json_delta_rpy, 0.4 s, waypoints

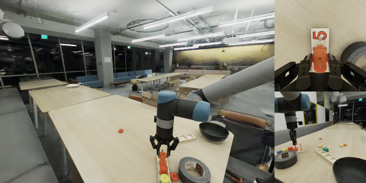R 484 90 85, 0 0 -100, -95 -32 0, 34. Camera 401 542 511, 42 -87 -26, -90 -43 -1

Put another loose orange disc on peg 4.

{"arm": {"position": {"x": -0.7, "y": 0.0, "z": -6.8}, "rotation": {"roll": 0.0, "pitch": 0.4, "yaw": 0.0}, "grip": 0.00}}
